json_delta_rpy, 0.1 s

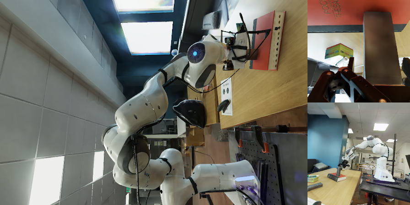R 565 -27 143, 28 66 -70, -92 39 0, 79. Camera 208 -823 499, 16 99 5, 0 5 -100

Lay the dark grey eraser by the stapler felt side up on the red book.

{"arm": {"grip": 0.91}}
